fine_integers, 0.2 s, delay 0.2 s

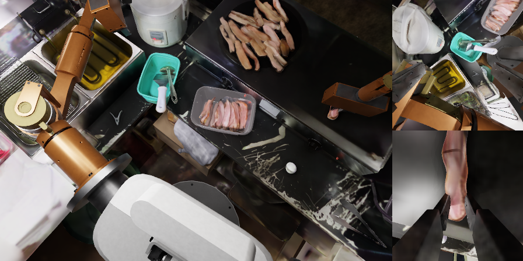R 578 -229 155, 17 4 -98, 21 -98 -1, 16. L 355 444 421, 25 -3 -97, -68 -72 -16, 84. Camera 11 8 980, 28 17 -95, 51 -86 0
57802,-22858,15519,-30883,-3262,-2745,1611,35495,44377,42106,-28221,11451,-3791,8370

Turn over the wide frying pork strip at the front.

57596,-23067,15216,-30936,-3252,-2762,4142,35491,44378,42105,-28222,11440,-3808,8370
